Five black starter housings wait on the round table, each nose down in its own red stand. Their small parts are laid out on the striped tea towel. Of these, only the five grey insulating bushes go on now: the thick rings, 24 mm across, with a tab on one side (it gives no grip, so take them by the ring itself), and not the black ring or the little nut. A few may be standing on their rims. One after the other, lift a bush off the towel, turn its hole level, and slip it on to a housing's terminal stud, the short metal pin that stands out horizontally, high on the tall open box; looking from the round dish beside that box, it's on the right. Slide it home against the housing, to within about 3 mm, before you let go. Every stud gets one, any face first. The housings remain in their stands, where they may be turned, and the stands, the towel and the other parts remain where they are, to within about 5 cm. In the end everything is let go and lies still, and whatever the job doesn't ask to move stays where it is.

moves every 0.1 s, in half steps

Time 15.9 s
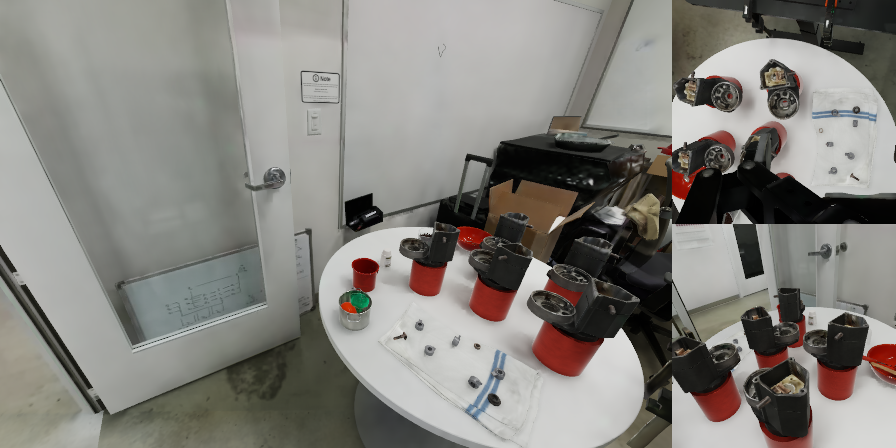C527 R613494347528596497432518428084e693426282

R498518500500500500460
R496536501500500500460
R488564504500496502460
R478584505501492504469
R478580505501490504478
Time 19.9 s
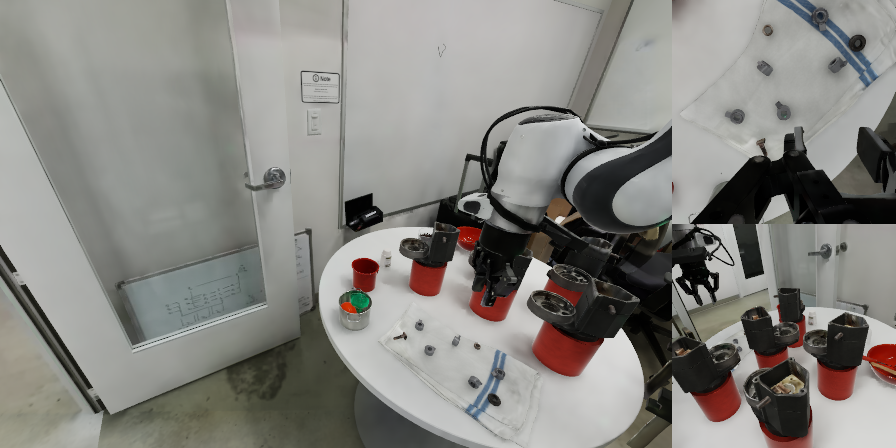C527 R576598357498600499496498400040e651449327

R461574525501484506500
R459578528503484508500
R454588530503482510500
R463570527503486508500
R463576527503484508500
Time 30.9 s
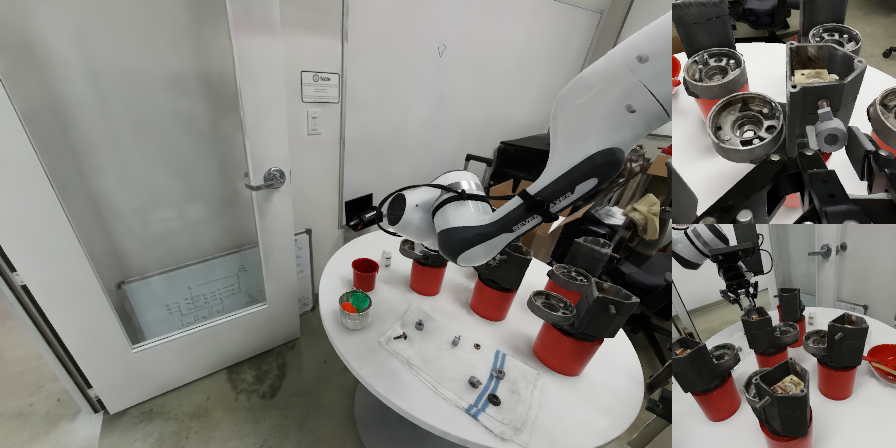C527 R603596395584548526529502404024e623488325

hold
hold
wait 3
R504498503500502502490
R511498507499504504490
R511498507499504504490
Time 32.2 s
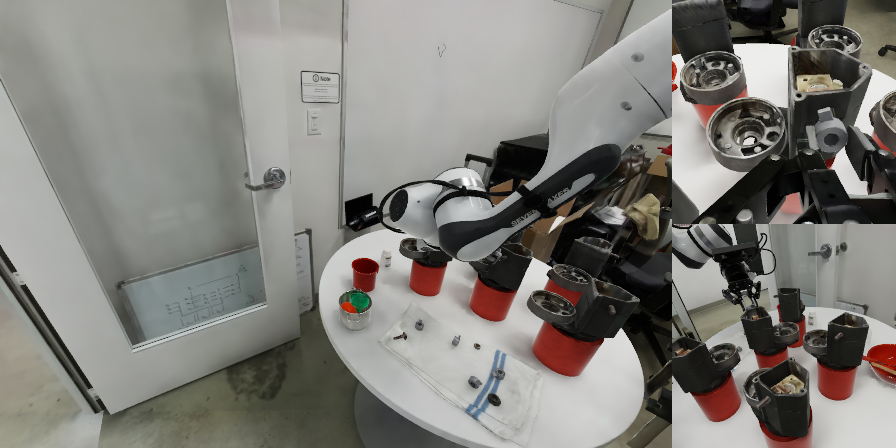C527 R605596397584548524527502404024e624487327

R505502493
R505502493
R505502495
R503502496
hold
hold
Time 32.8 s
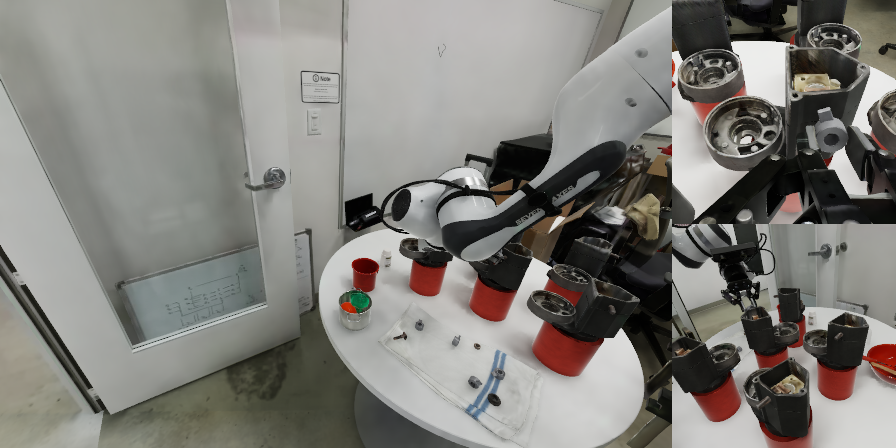C527 R605596396584549524527501404024e625486326

hold
R504504501
R508506503
R509510505
R511512505
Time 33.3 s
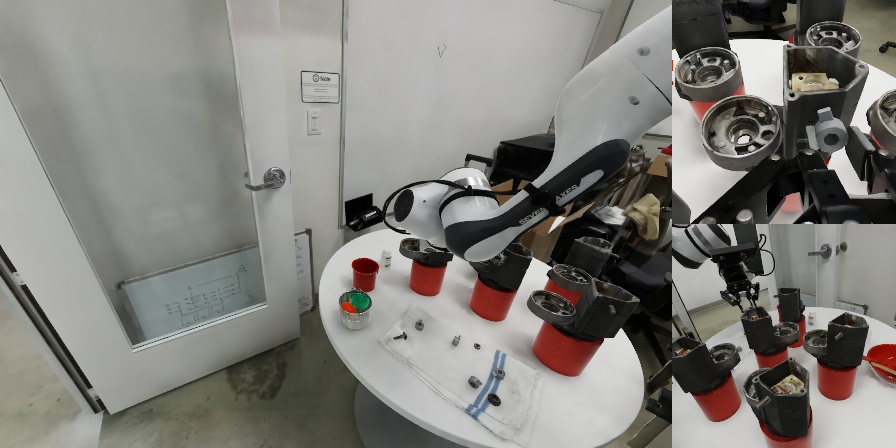C527 R606597396583550524528501404024e625485326

R511510507
R513510508
R513510508503502496490
R515510508503502494490
R517510510506502481490
R522512511510502470490
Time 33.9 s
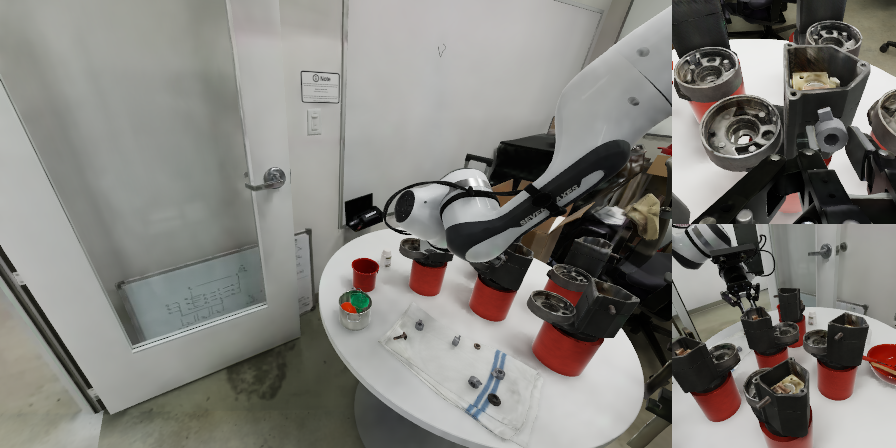C527 R607598396584549524527501404024e625486326

R524510511513502458490
R518506512517500449490
R515506510516500452490
R518504512514500456490
R518504512510502466490
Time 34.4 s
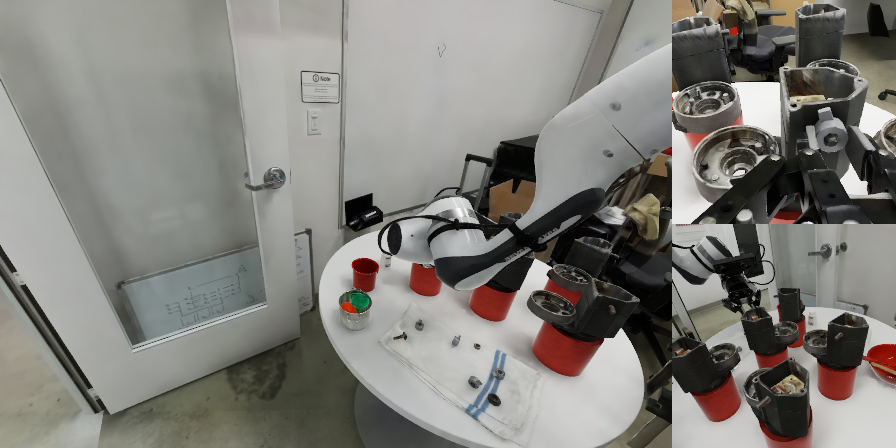C527 R611598397592528528528503404024e621499325

R516502512505502479490
R509502509502502486490
R509502509500502488490
R509502509501502490490
R509502509501502490490
R509502509501502490490
R509502509501502490490
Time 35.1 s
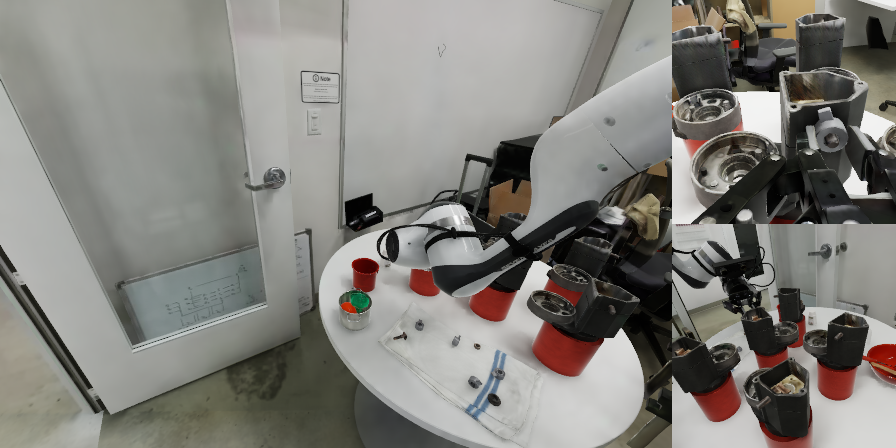C527 R611598397593524528528503404024e621502324

R509502509501502490490
R509502509501502490490
R509502509501502492490
R509502509501502492490
R509502509501502492490
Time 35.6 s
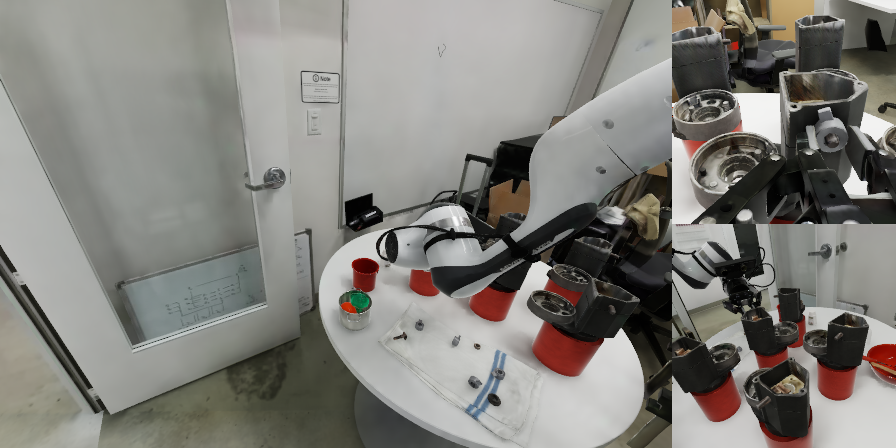C527 R611598397593524528528502404024e621503324

R509502509501502492490
R503502508501502492517
R497502506501502492517
R488502504501502492517
R476502501501500494510
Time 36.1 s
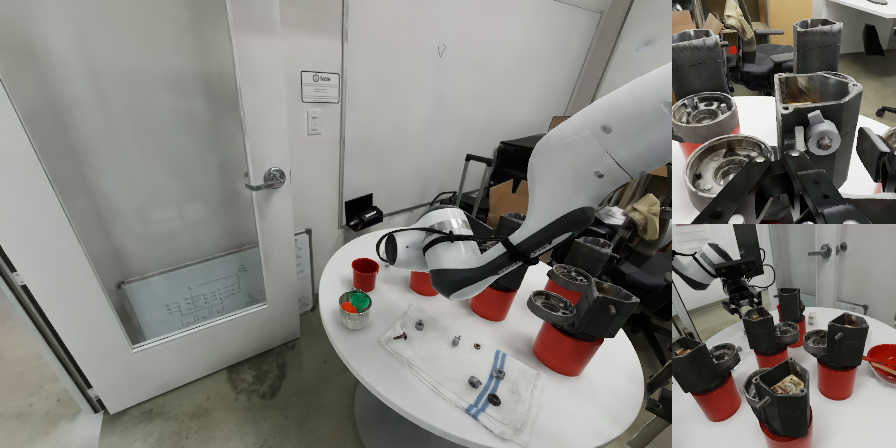C527 R612598396594522527527502404040e620505324

R459504497
R446506491
R443512483495494509500
R445520477486490518500
R446530473480486529500
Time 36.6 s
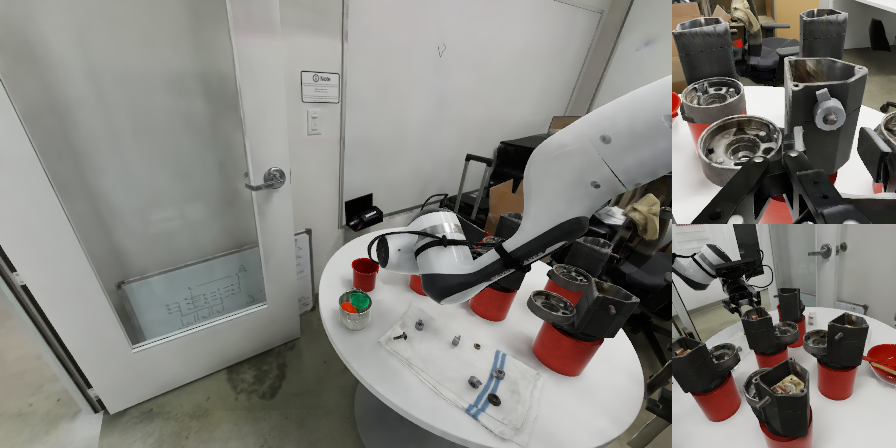C527 R605601396592526530531501405041e620508323

R448532471473484538500
R453532466469484542500
R457532461468484545500
R457536461466486545500
R457540461466486545500
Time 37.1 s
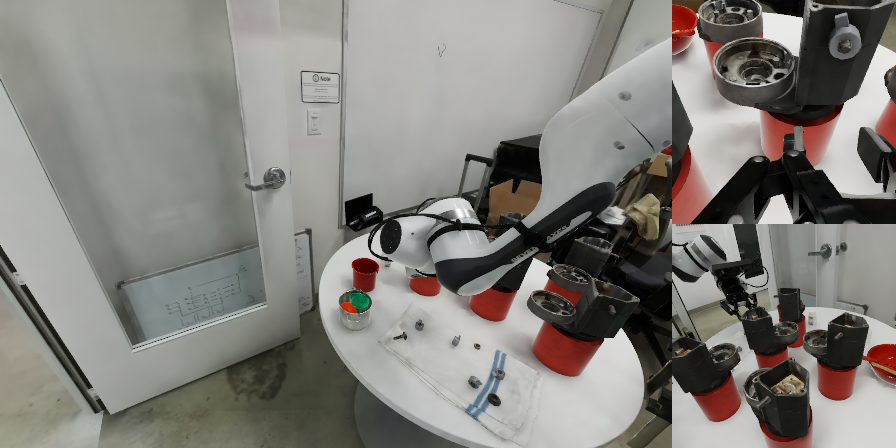C527 R595609392578552535543495410041e622495324

R451546464466486545500
R445550465466486547500
R437554468466486547500
R431554469466486545500
R426554474466486545500
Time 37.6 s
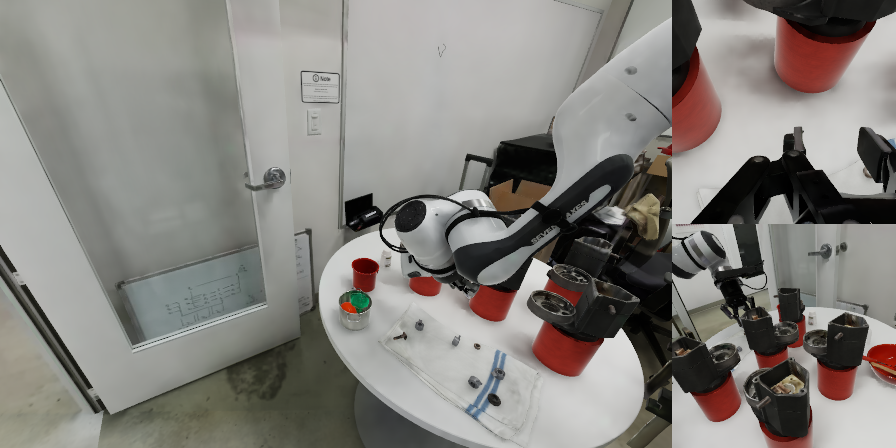C527 R584620389557577530554492416041e626487330

R420556476466486545500
R417556481466488547500
R417554485468488547500
R438542488476492533500
R444542491478492531500
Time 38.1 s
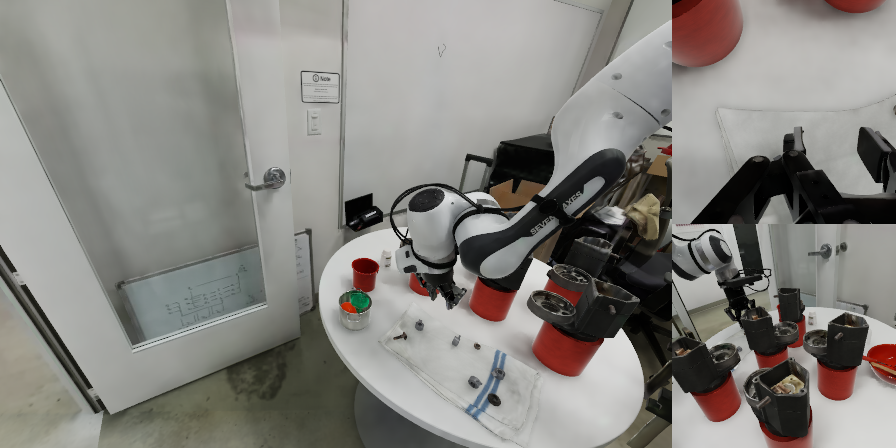C527 R572629387533592519562493422041e631488337

R444544491478492531500
R442544490478492531500
R449542493480494531500
R455536498482494529500
R462532499483496526500
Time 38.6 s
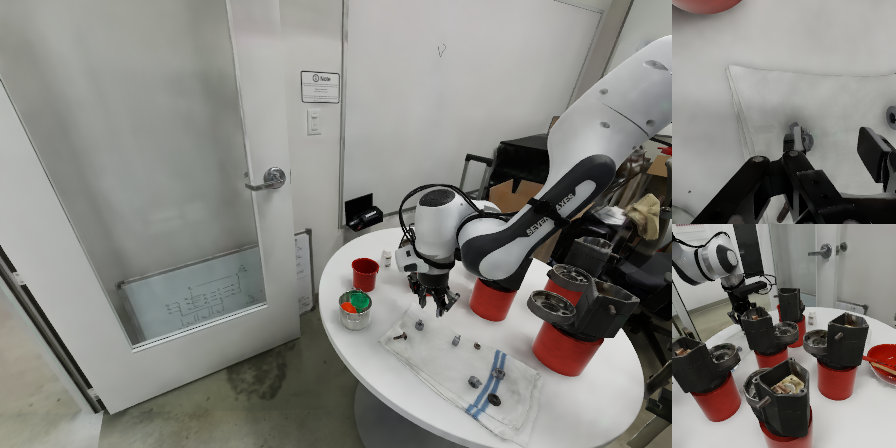C527 R566635386517598510567496426041e634491343

R466528499485496522500
R466524499487496520500
R467524496487496522500
R469526498485496524500
R474524499485496524500
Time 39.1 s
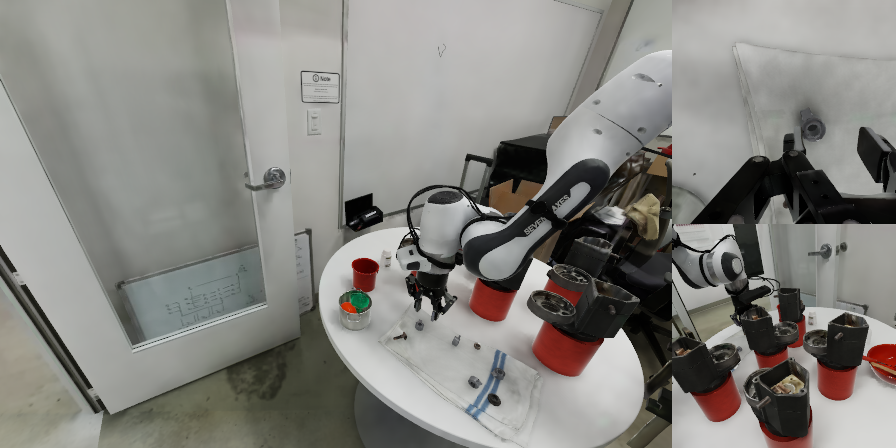C527 R563638386506600504569498428041e638494347

R480520501488498518500
R484514500492498513500
R483508496495500509500
R481504494497500506500
R481504494497500506500
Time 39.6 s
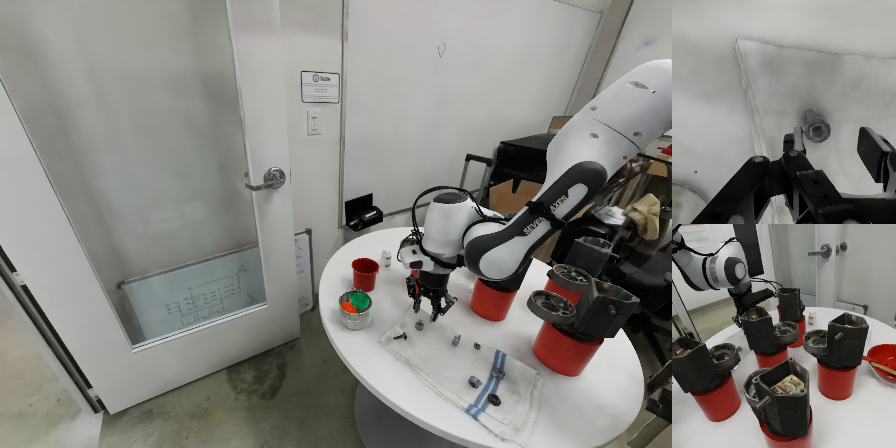C527 R562639386502600501570499428041e640496350

R483504496
R488506498
R492506501
R494504503
R495502505
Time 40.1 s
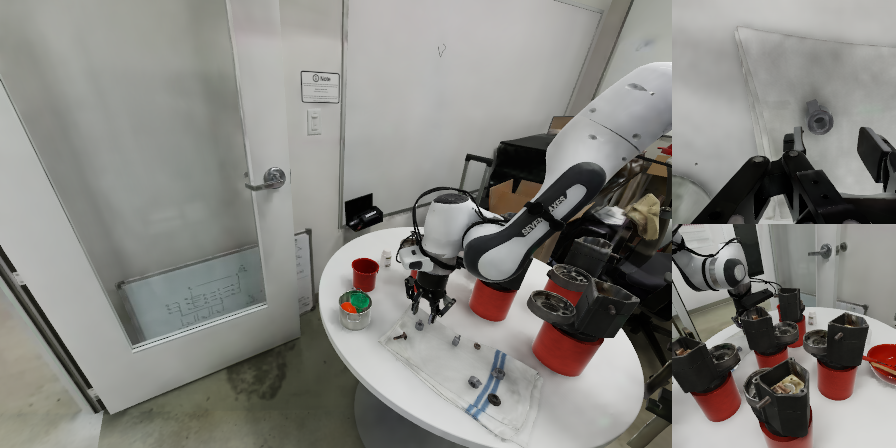C527 R561640385499600499570500428041e640497350

R497500504
R497500504
hold
hold
hold
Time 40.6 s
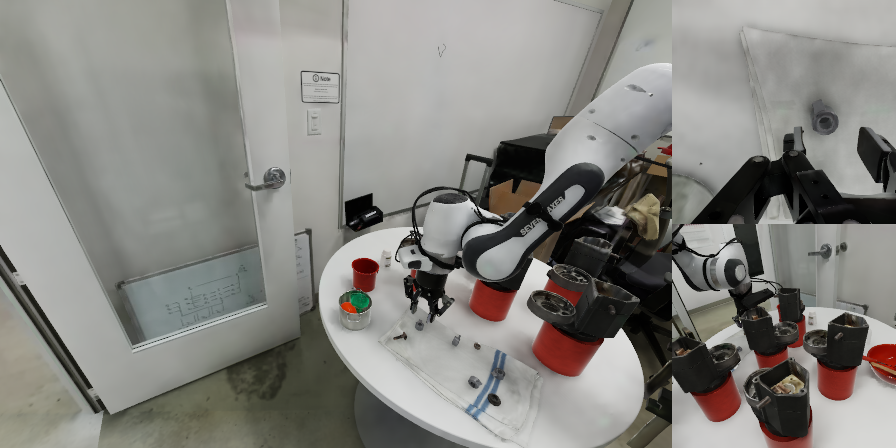C527 R560640386499600500570501428041e640497350

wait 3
R502514500
R504524497
R502526498
R502528500
R498526502
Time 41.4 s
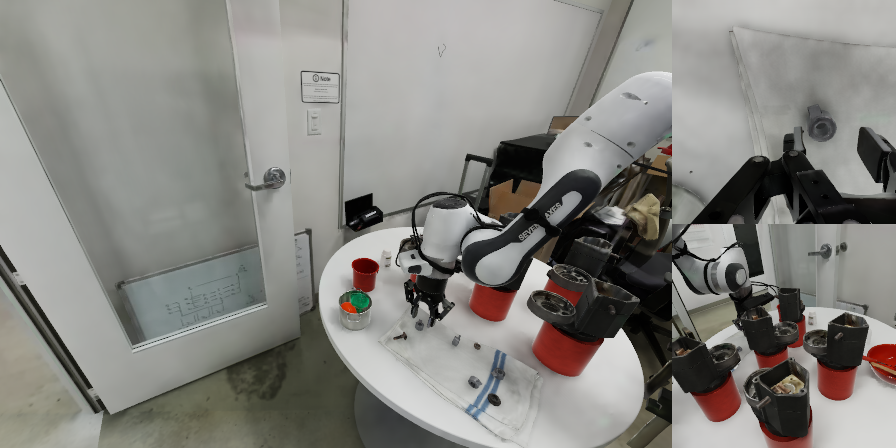C527 R561644385499600498570499428041e640500350

R497524504
R497522504
R497516504
R495516505
R495516505
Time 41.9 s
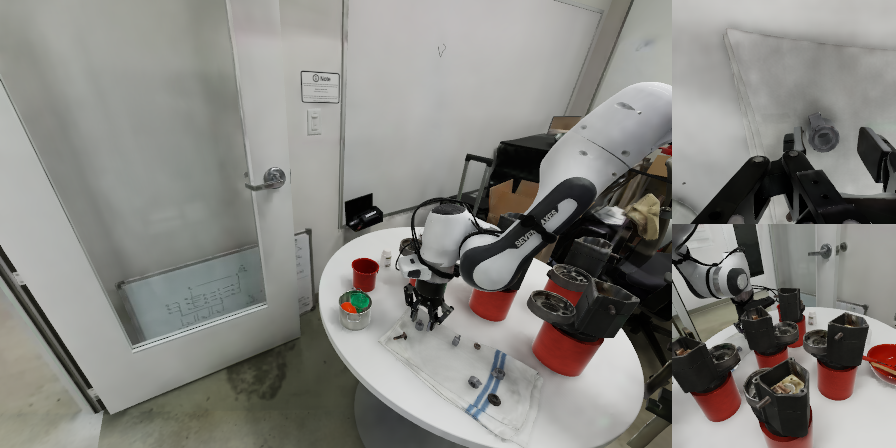C527 R561647385499600498569499428041e640503350

R495516505
R494512503
R494508503
R494504503
R494500503
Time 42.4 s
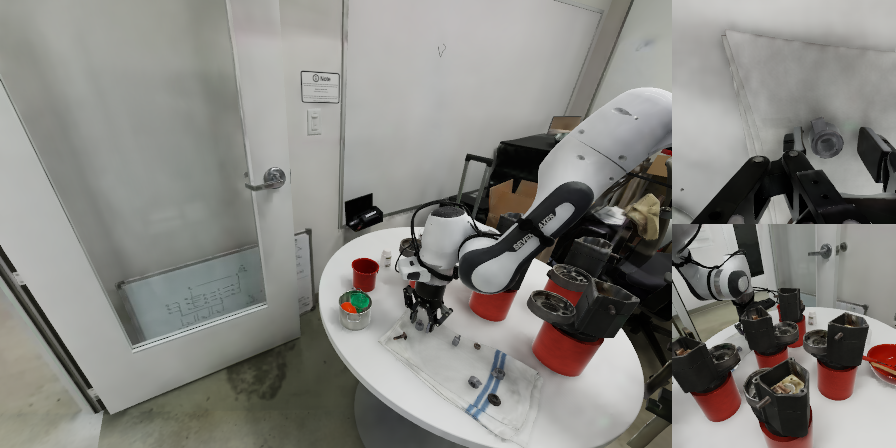C527 R561649385499600498569499428041e640505350

R496500501
hold
R503502504
R505502505
R505500505
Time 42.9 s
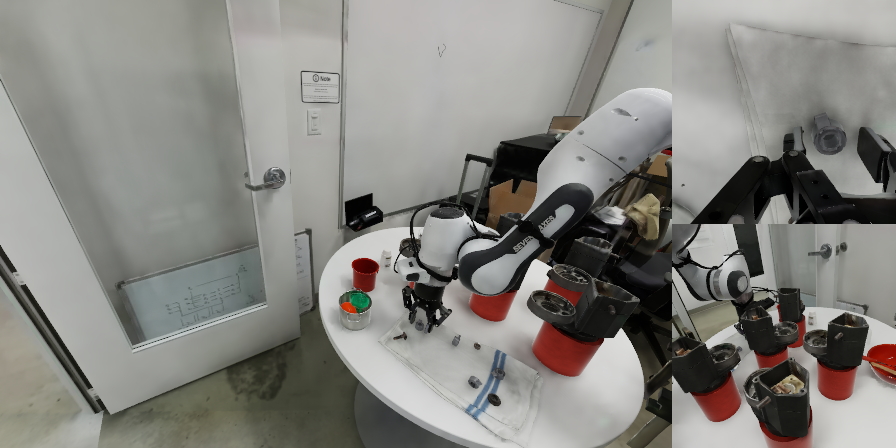C527 R560649385499600499570500429041e639505350

R503500504
hold
hold
hold
R500498498500500498460
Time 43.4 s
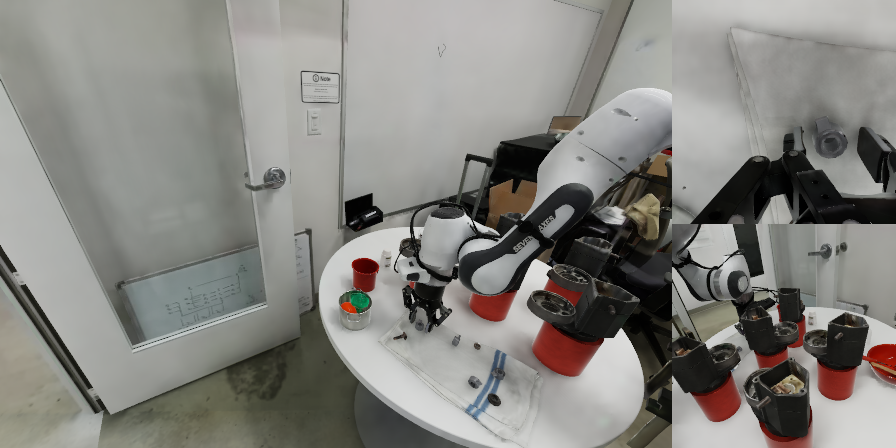C527 R561649385499600499570500429039e639505350

R500498498500500498460
R500498498500500498462
R502500500500502498472
R502500500500502498477
R504500499500500498478
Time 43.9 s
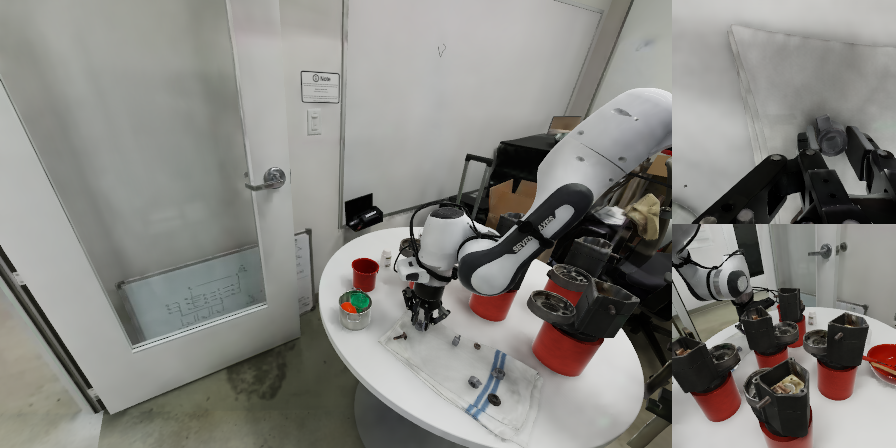C527 R560649385499600499570500428022e639505349

R504500499500500498478
hold
hold
hold
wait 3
R502480502
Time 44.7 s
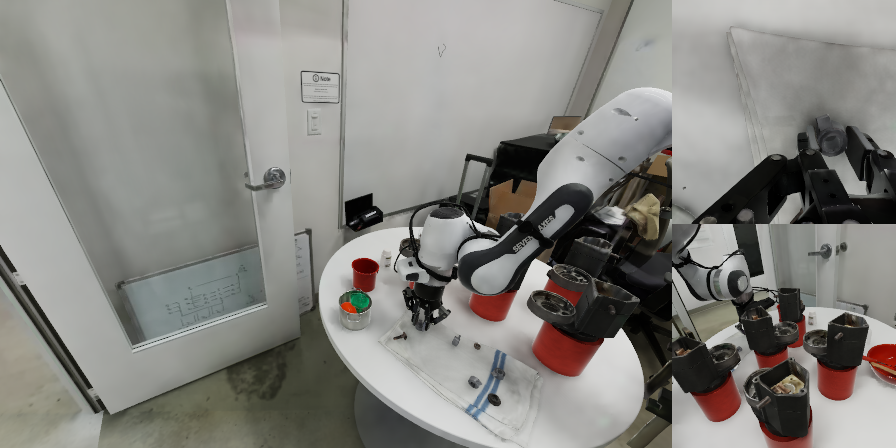C527 R561649385500600499570500428022e638505349

R503462504
R505450507513496494490
R507440509525494489490
R515434506536490481490
R519430504541490476490
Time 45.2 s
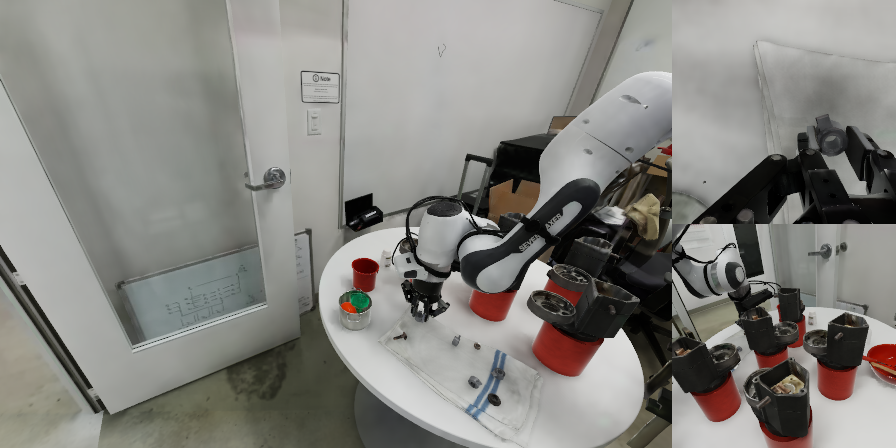C527 R560643389505599512572505431022e635500345

R523424507545488474490
R530422512545490474490
R537418519545490474490
R544416524545490474490
R548414528543490474490
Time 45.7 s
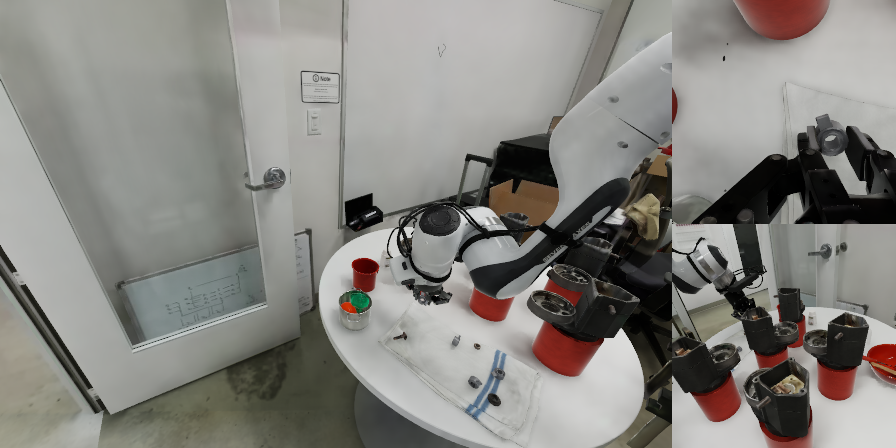C527 R562630394519588543579513440022e626490330

R550412528543492474490
R552410527543492474490
R554408527541492474490
R554408527541490474490
R556408529541490472490
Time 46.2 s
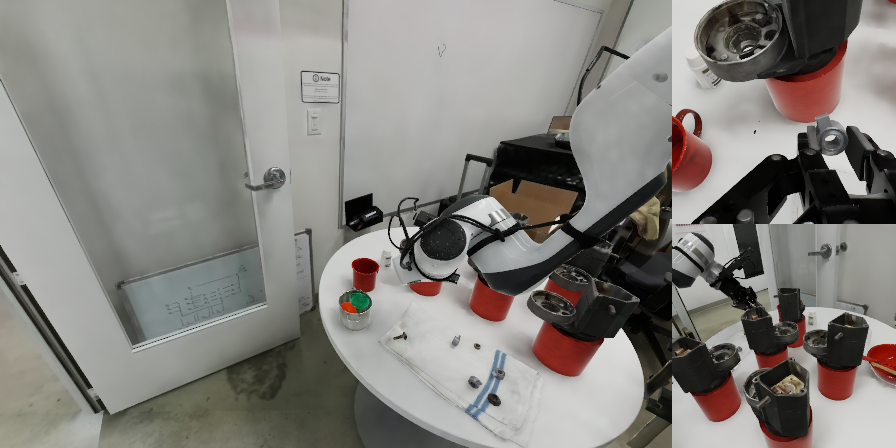C527 R567613402527566570585517451022e621484317

R559414531541492472490
R559418531539492473490
R554434529535492473490
R552448525533492473490
R547470518523494479490
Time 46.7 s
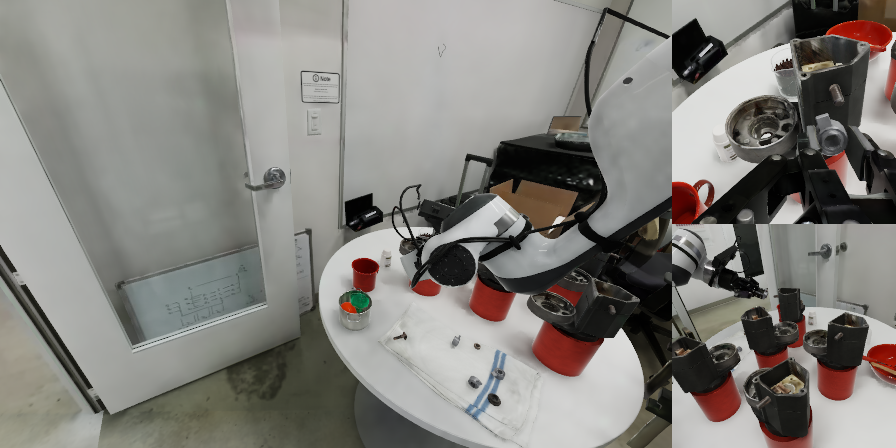C527 R572596410531539587591515461022e619482309

R540488513518496482490
R533506508510498487490
R529514502505500491490
R526518499
R524518499
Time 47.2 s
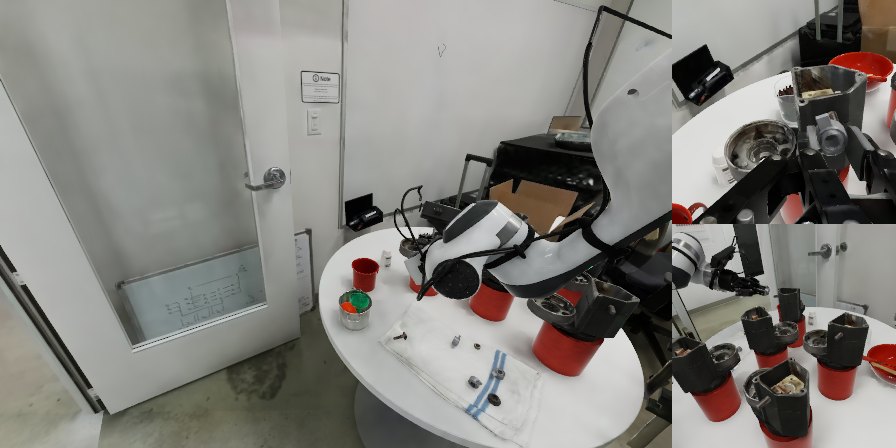C527 R574594412531530590592513464022e618483306

R522518497
R522518497496502497490
R522518497496502497490
R516514498
R510510499
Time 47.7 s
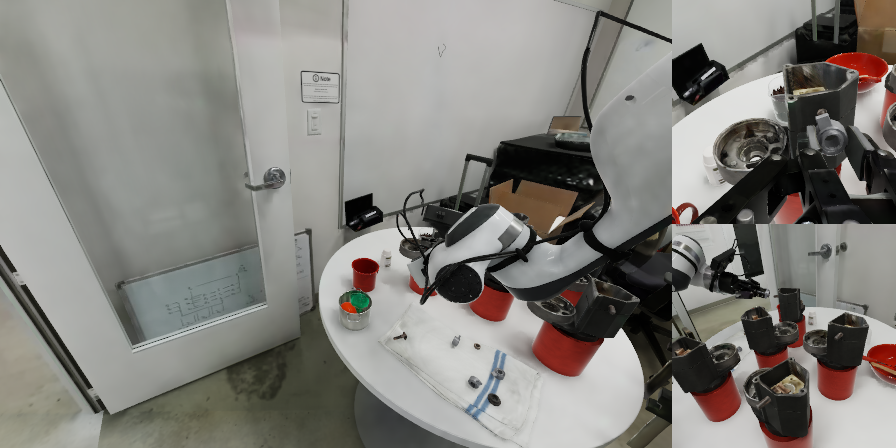C527 R577595411532530590592512463022e618484306

R504506499
hold
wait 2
R501504504
R501506510494500503490
R500506514492500503490
